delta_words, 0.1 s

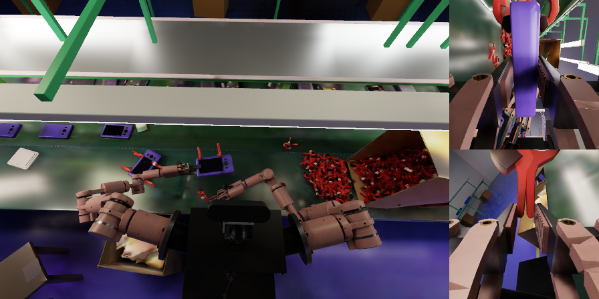R -71 1129 309, -89 28 -35, -6 69 73, 18. L -141 1089 481, 99 0 15, 0 -100 1, 22. Camera 1253, 0 88 48, 100 0 0

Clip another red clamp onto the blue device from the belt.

R left 18 up 25 near 7 tipnear 22 cw 14 tipleft 4 close 18 L right 0 close 22
